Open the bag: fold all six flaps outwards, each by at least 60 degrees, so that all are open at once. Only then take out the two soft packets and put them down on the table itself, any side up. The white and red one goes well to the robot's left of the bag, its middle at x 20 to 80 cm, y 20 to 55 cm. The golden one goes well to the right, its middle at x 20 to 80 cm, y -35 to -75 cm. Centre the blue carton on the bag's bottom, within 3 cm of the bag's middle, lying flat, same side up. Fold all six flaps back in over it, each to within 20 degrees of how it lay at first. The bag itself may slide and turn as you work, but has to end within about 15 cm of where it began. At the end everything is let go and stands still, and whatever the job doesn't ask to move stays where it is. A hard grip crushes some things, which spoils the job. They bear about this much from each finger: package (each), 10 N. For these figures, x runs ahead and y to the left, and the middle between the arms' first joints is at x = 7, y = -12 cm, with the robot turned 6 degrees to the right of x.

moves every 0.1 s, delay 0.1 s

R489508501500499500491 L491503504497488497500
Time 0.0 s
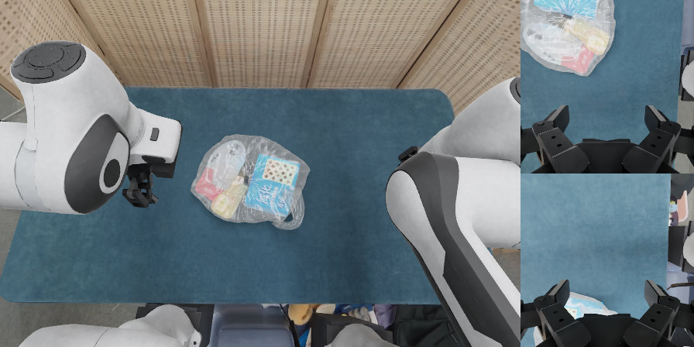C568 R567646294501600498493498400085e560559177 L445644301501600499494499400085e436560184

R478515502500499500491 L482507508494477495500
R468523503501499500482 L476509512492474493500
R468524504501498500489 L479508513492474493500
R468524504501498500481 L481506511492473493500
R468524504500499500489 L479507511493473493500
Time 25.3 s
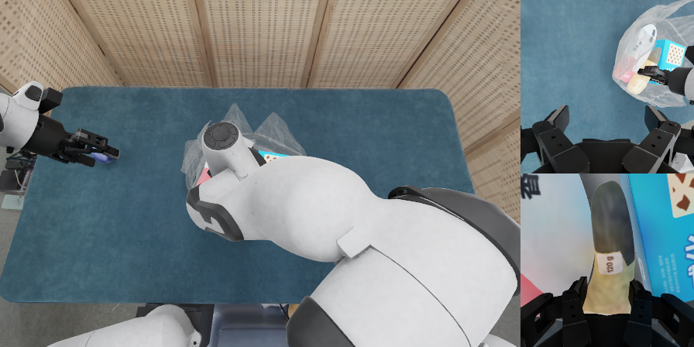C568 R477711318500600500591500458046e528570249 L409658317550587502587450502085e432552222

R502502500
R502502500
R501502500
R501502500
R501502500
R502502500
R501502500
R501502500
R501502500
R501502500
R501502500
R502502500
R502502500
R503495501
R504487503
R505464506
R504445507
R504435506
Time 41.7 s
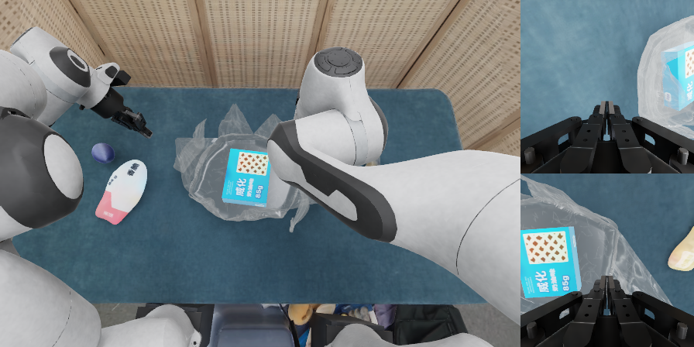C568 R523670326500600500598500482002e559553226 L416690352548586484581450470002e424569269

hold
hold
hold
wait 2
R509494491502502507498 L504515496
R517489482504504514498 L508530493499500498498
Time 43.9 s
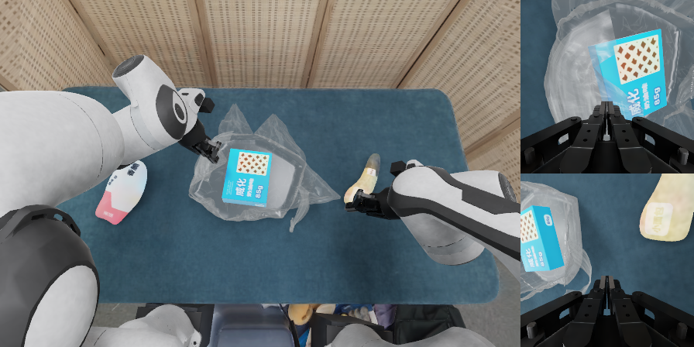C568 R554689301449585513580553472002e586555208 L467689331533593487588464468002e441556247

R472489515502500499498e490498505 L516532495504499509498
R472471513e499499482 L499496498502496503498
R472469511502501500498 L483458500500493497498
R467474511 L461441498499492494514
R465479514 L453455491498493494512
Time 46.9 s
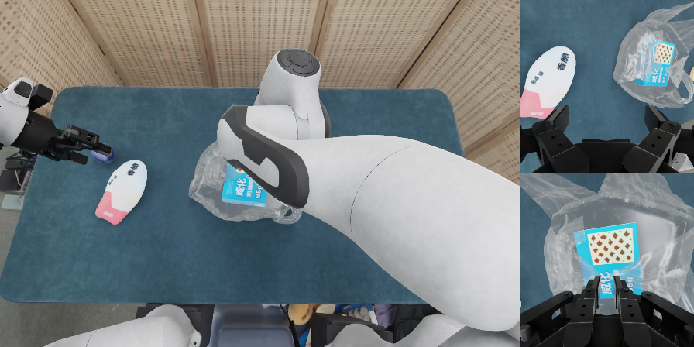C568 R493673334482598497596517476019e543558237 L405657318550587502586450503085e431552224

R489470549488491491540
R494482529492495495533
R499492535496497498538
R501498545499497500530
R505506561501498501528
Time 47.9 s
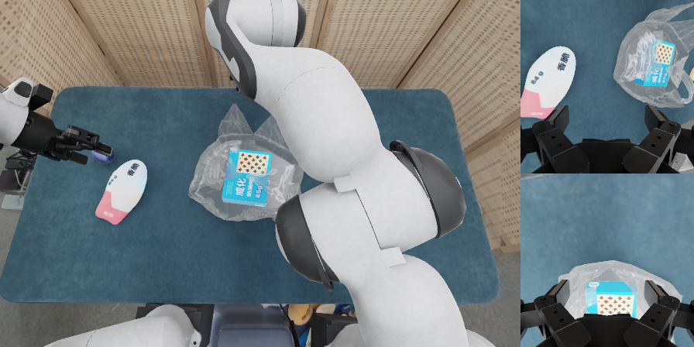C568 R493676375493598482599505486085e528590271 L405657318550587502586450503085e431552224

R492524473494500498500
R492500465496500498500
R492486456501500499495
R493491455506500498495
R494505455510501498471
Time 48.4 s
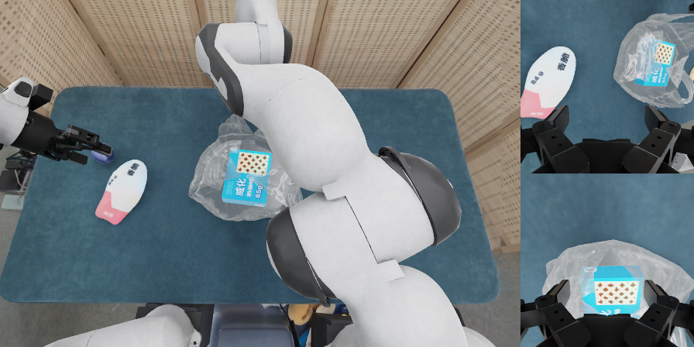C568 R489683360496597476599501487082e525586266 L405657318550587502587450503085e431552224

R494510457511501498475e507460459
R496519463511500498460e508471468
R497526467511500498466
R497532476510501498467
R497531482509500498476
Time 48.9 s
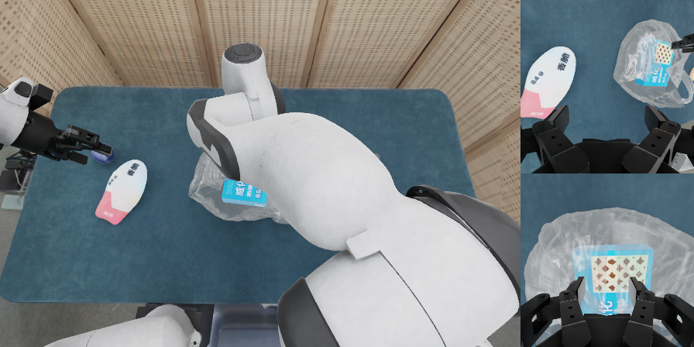C568 R486691340499600494599500486046e527570248 L405657318550587502587450503085e431552224

R500495485505500499485
R501461484502501500494
R501445484
R503458485
R502488493
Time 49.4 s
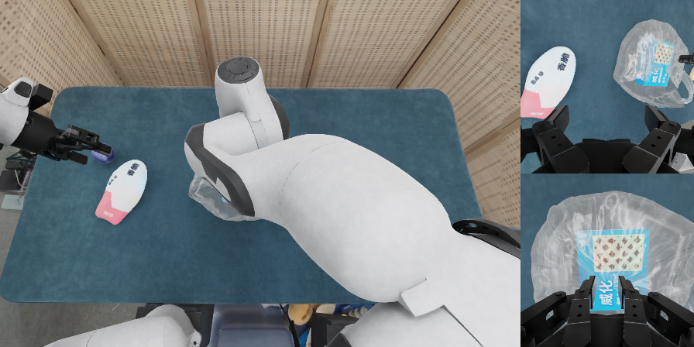C568 R486681332499600500599501486027e533563240 L405657318550587502587450503085e431552224

R499500497
hold
hold
hold
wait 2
R497494485502500500511
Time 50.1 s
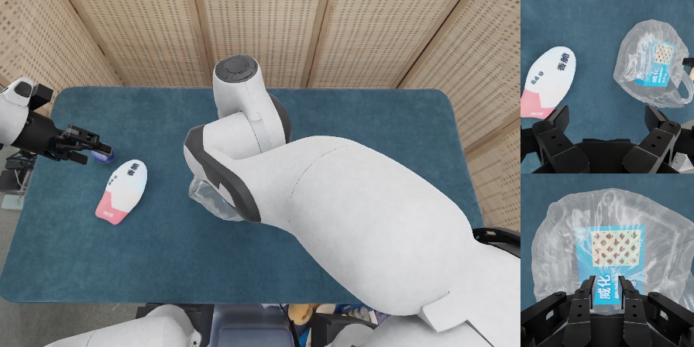C568 R486680331500600500599500486027e536561237 L405657318550587502587450503085e431552224

R493489469504500499511
R488482450506499499527
R488481445507500498519
R489483445508500498536
R488484445508500498528
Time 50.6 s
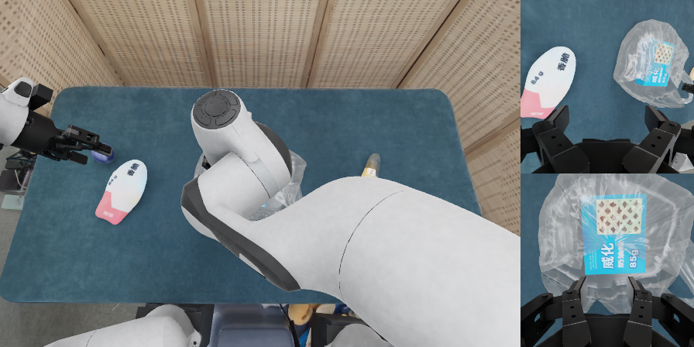C568 R481673311502600509599499486050e548555228 L405657318550587502587450503085e431552224

R488495444506500499528
R489506444504500499520
R492526456502501499514
R493538470502501500506
R499547495
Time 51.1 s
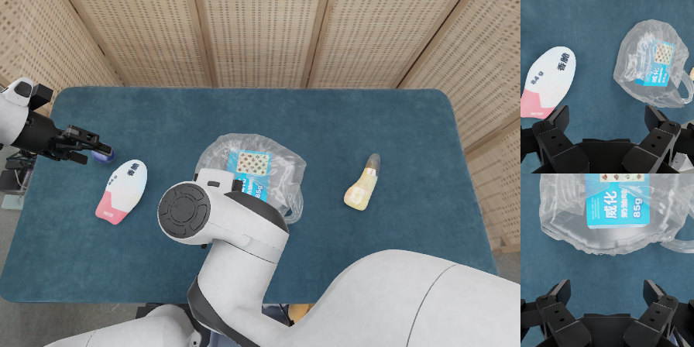C568 R476677284504599516599499486084e558552221 L405657318550587502586450503085e431552224

R501550509
R504531525
R505513531
R506491537498499501482
R508486538496499501482
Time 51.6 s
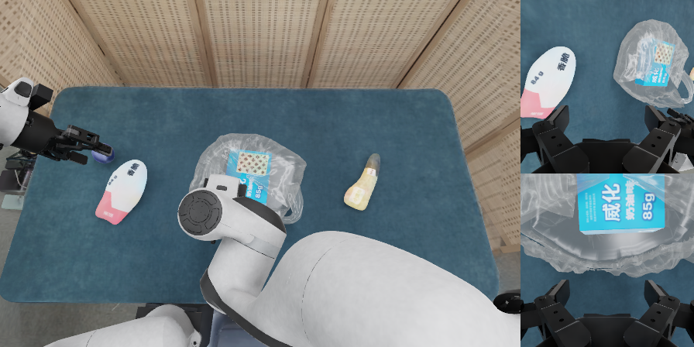C568 R477693292503598517599499486084e542556227 L405657318550587502586450503085e431552224

R508496538492500501460
R507507538490500502469
R505523531490500502465
R503529524491499502474
R504492509494499501482
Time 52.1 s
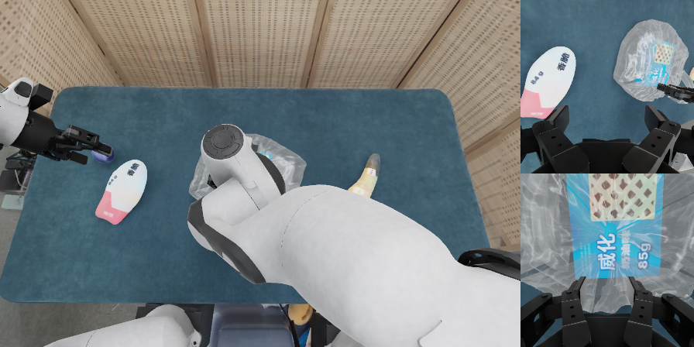C568 R482696311501600504599499486042e538559233 L405657318550587502586450503085e431552224

R506452504498500501491e533485489
R526435499499499503506e556475475
R546453500500498503507
R559480504500497504514
R556483504501496505509
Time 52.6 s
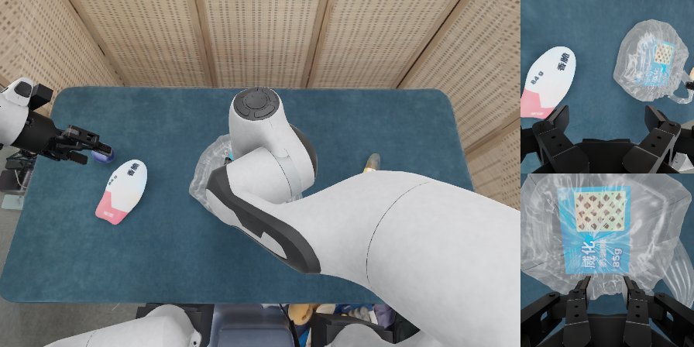C568 R495678314497600500599503488037e552554228 L405657318550587502586450503085e431552224

R558480504500496506515
R561481504500496506508
R559482504500496506515
R558482504500496505508
R558482504500496505515
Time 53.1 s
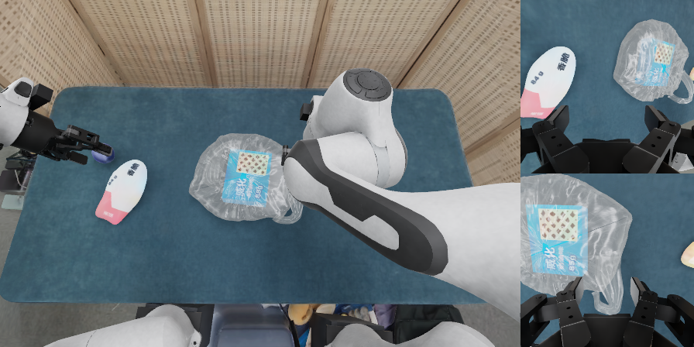C568 R525668318486599500599514494058e570552218 L405657318550587502586450503085e431552224

R558481505501496505509
R558482505500496506515
R558482504500496506509
R551484505500496505513
R543486504500497504506
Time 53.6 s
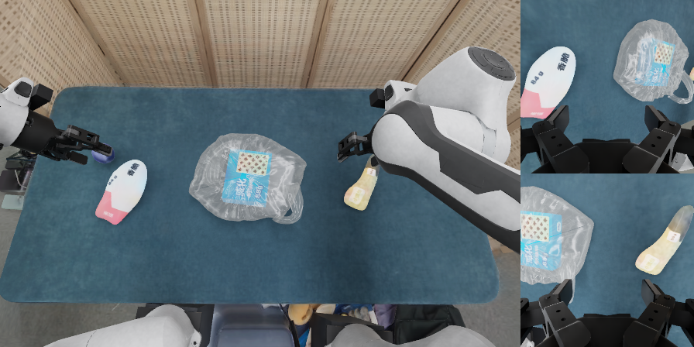C568 R556659321477597500597523500079e580553211 L405657318550587502586450503085e431552224

R521493502500498502505
R505498501
R496501500
hold
hold
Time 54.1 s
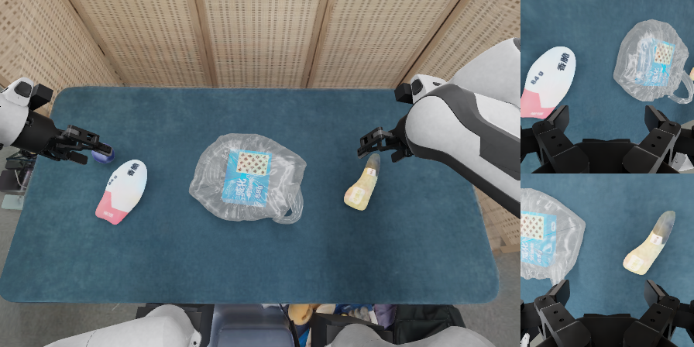C568 R564657322475597500597525503085e582554210 L405657318550587502586450503085e431552224

hold
hold
hold
hold
hold
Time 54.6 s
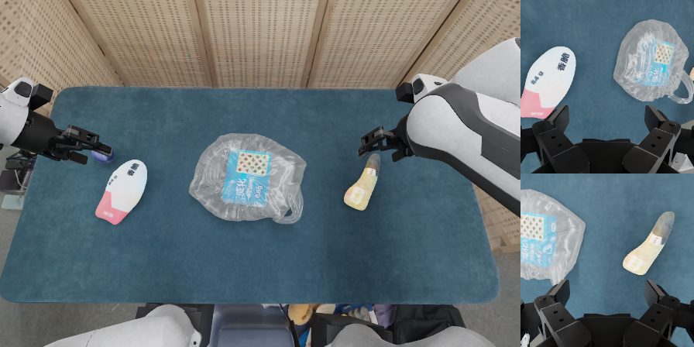C568 R564657322474597500597526503085e582554210 L405657318550587502586450503085e431552224

hold
hold
hold
hold
hold
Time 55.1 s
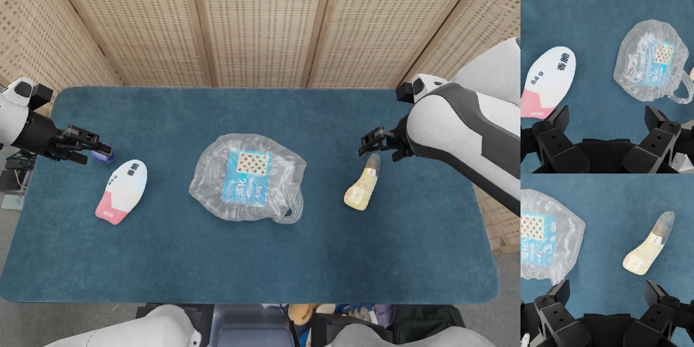C568 R564657322474597500597526503085e582554210 L405657318550587502586450503085e431552224

hold
hold
hold
hold
hold
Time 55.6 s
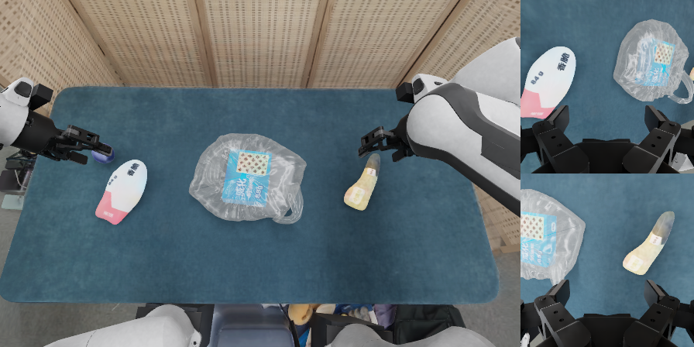C568 R564657322474597500597526503085e582554210 L405657318550587502586450503085e431552224

done
